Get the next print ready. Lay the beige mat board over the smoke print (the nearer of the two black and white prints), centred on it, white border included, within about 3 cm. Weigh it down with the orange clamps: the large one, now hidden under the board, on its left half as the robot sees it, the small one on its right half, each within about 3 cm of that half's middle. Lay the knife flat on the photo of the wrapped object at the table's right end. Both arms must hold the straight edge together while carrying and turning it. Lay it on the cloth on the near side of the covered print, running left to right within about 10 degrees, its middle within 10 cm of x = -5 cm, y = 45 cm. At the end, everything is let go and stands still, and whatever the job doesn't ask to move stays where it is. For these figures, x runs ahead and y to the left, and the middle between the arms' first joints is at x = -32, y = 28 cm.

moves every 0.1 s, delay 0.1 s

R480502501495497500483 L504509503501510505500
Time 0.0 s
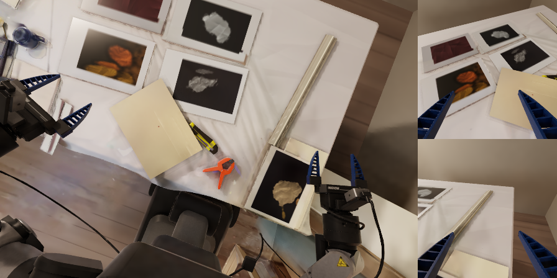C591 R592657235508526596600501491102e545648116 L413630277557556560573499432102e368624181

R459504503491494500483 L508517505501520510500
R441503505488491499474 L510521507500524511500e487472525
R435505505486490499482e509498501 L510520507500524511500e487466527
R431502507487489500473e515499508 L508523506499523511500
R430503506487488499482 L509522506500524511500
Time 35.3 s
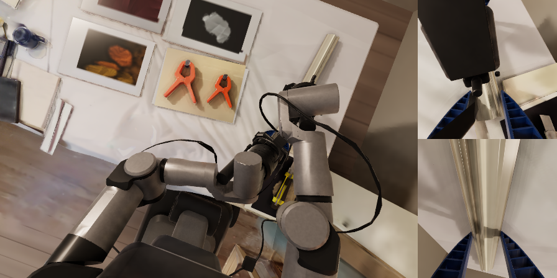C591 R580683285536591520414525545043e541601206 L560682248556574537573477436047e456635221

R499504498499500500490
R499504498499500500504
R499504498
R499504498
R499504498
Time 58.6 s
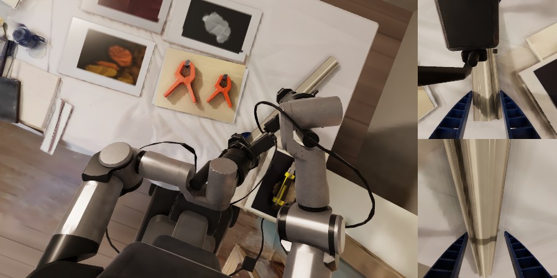C591 R569686278521596521430499572057e555616196 L537683246547579539564500423044e441635228

L501498501
L501499501
hold
R499499501501500500480
R499499500501500500480
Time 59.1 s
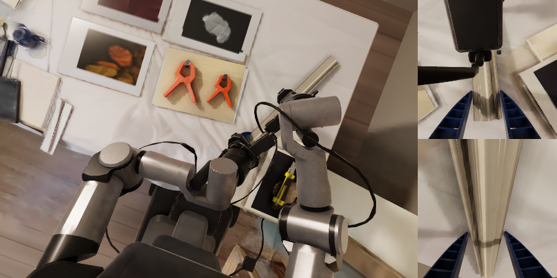C591 R570686278522595521430500572052e555616196 L537682246547579539564500423044e441635228

R500501499500500500488
R500501499499500500494
R500501499500500500494
R499501500500500500494
R499501500500500500504
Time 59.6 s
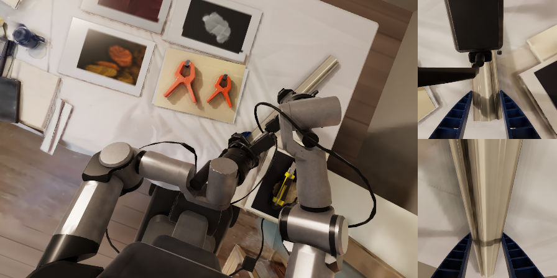C591 R571686278522595521430500572043e555616196 L537682247547579539564500423044e441635228

hold
hold
hold
R495486498501500499490 L495488498501500499490
R490472496 L490476496502501498490
R476471492501506500490 L469477500503506497490
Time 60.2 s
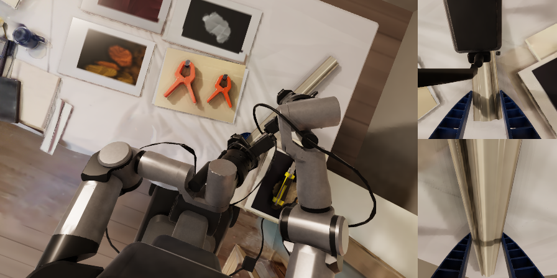C591 R569683277523595521431501572043e556615196 L536679245547579539564500423044e438634229

R463478487500513502490 L450484502502510498490
R457485484497513501490 L441492503500511498490
R456488484497513502490 L441495504500511499490
R453492483497514504490 L438499506501512500490
R452494483497514504490 L437500507501512500490
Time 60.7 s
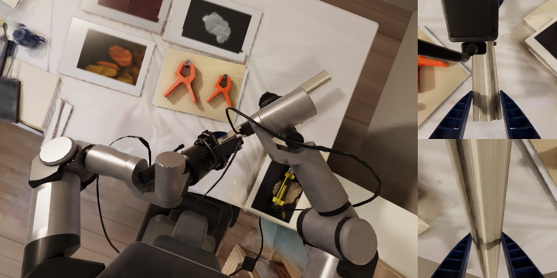C591 R550677269522597512452500587044e559602200 L511673245557577530547500412044e408626232

R449495483498514505490 L436502509500513500490
R448496482498515506490 L436502509500514501490e437445477
R445496481498516506490 L436502510500515501490e450439476
R444496480499516506490 L436502511500516501490
R442496480500516507490 L437502512500516501490
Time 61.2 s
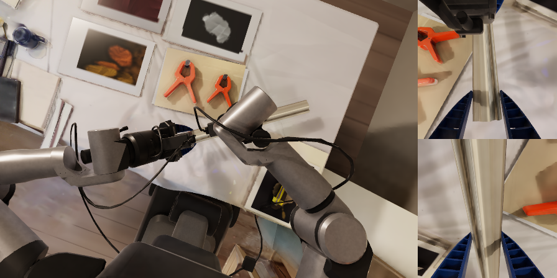C591 R526677258514599502481501598044e550596205 L481673248564576513518501402044e377602223

R440497479500517509490 L443503510499514502490e485465484
R458496488500509506490e489489504 L455499510499511500490e489479486
R455495487501509507490e489486504 L454497510499513498490e491487487
R470495493502506504490 L467496509500510498490
R462497488501509506490 L460499507499512499490
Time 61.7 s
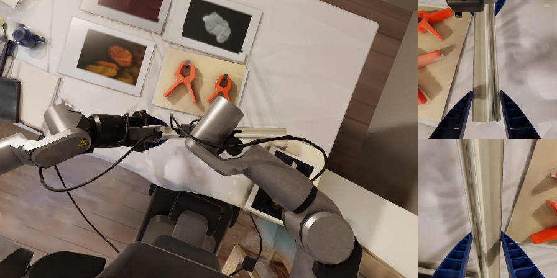C591 R505677250505600499506501600043e544593207 L460674252564577498495501400044e370589218

R452497483501515507490 L453500508499516500490
R443497478502518508490e483488504 L447503508498518502490
R445501479503515508490e482484504 L450506504499515501490
R450503482504512506490 L454507500499512500490
R460510484502506504490 L462515493498506501490
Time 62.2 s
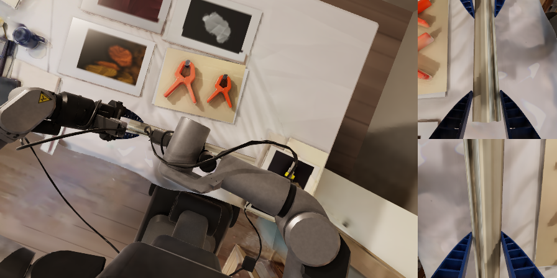C591 R479677240492600502534501594043e537590208 L437674255561576479466502406043e370591217

R471516488502500503490 L470520490
R484517492 L481521491
R491516495e493501500 L489520493e498514494
R496512498e494498500 L494516497e499514496
R498508501 L496511499
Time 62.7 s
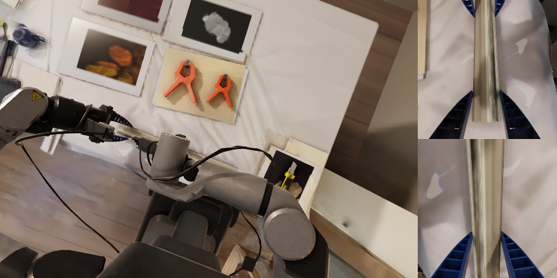C591 R469685236488599504536500593043e531593208 L427682252560577476463500407043e369595215

R499503501 L496505500
L497502499
L497501499
L497501499
L497501499
L497501499
L498501499
L498501499
L498501500
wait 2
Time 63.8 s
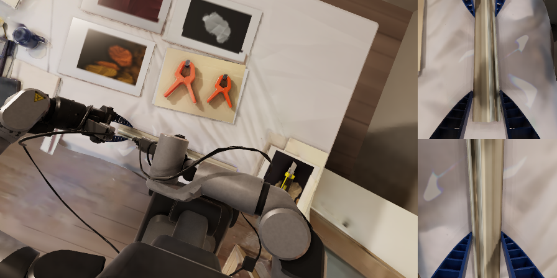C591 R468687235488599504536500593043e530593208 L426684252560576476463500407043e369598215

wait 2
R501500501500500501514 L499501500500500500517
R501500501500500501510 L499501500500500500517
R500501500500501500506 L501500499500500499514
R498501499 L502499498
R498501499 L502499499
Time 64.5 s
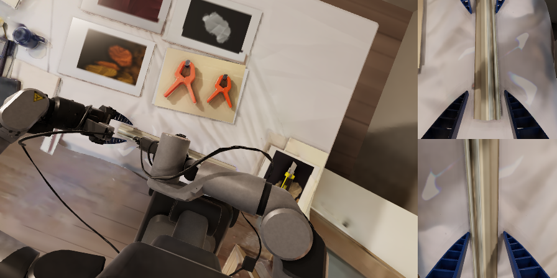C591 R468687236488599505536500593053e531593208 L426685252560577476463500407057e369598214

L502499501
hold
R500491500500500500512 L501491500501500500507
R500482500500500500512 L501483500500500500507
R508465498500500500508 L495469502500500500505
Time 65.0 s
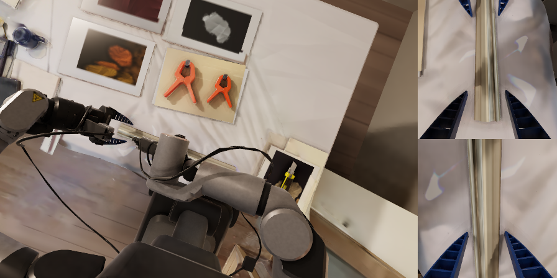C591 R468685235488599504536500593060e532592208 L426682252560576477463500407062e369595214

R516454496 L492459502
R525455494 L485458505
R530461491e534464494 L481462505
R520479494e521475495 L486479504
R508492501 L494493502
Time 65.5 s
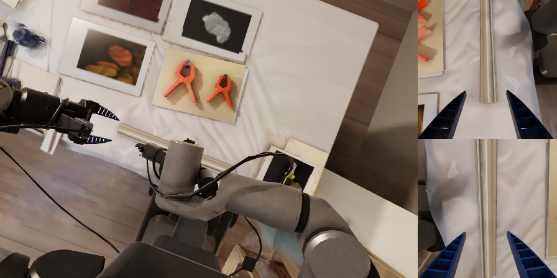C591 R477667231487599504536501593065e542580207 L421664254560576477463501407065e368582213

hold
hold
hold
hold
hold
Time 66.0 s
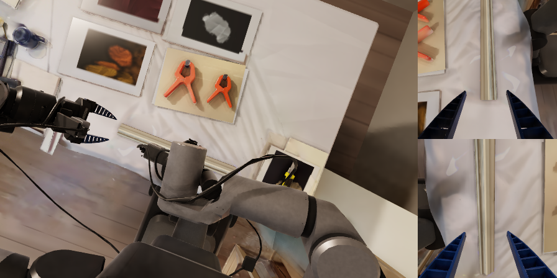C591 R478666232488599504536500593065e544578207 L420663255560576477463501407065e368581213

hold
hold
hold
hold
hold
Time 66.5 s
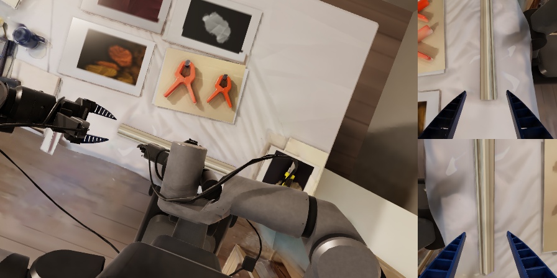C591 R479665232488599504536500593065e544577207 L420663255560576477463501407065e368581213

hold
hold
hold
hold
hold
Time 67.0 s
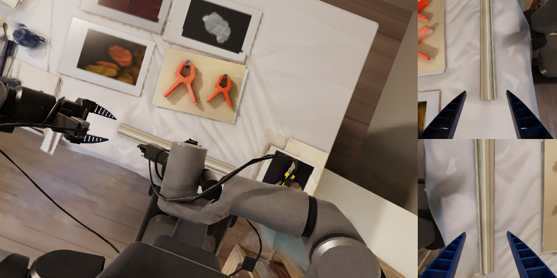C591 R479665232488599504536500593065e544577207 L420663255560576477463501407065e368581213

done
